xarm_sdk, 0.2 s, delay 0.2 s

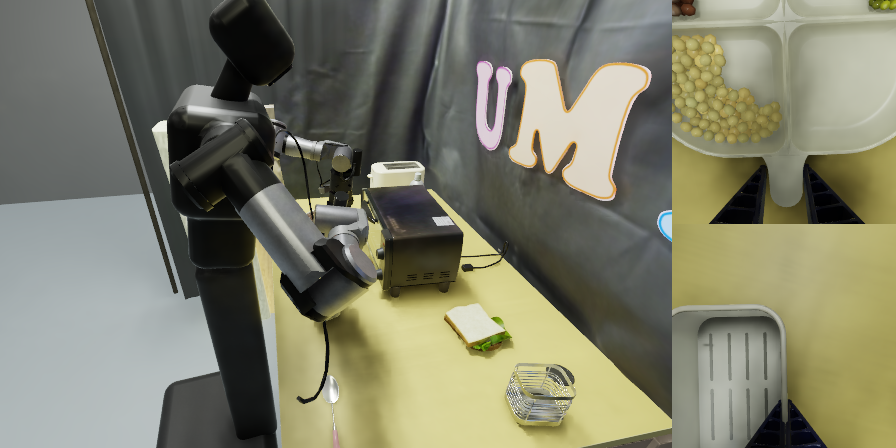R 208 -48 53, -8 37 -93, 98 20 0, 3. L 368 356 25, -5 9 -99, 89 45 0, 26. Camera 14 -826 728, 24 83 -50, 96 -28 -1
right.set_servo_cartesian([208.0, -47.8, 52.9, -179.9, -21.9, 101.6])
right.set_gripper_position(24)
left.set_servo_cartesian([367.8, 355.7, 24.7, 180.0, -5.9, 116.7])
left.set_gripper_position(217)

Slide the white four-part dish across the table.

right.set_servo_cartesian([216.5, -72.2, 54.9, -179.9, -21.9, 96.0])
right.set_gripper_position(0)
left.set_servo_cartesian([350.8, 349.1, 24.8, 180.0, -5.9, 113.6])
left.set_gripper_position(0)
